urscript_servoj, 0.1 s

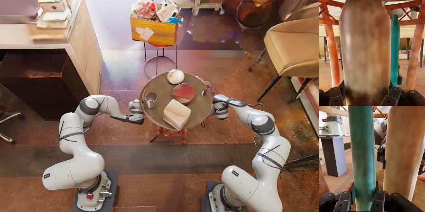R joints 144 -85 -137 -86 22 112 -136, 518 -128 313, -34 93 -15, 94 34 -1, 34. L joints -156 -92 126 -89 -51 141 149, 571 -63 338, 3 -100 -3, -100 -3 2, 65. Camera -121 15 1568, 50 3 -86, 10 -99 2
servoj([2.5163, -1.4760, -2.3856, -1.5082, 0.3776, 1.9621, -2.3770]) # right
rq_move(157) # right
servoj([-2.7154, -1.6102, 2.1936, -1.5473, -0.8975, 2.4577, 2.5981]) # left
rq_move(66) # left

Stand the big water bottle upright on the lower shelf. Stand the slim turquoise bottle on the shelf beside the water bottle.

servoj([2.5232, -1.4926, -2.3892, -1.4863, 0.3679, 1.9543, -2.3828]) # right
rq_move(255) # right
servoj([-2.7301, -1.6276, 2.1991, -1.5225, -0.8906, 2.4496, 2.6082]) # left
rq_move(182) # left
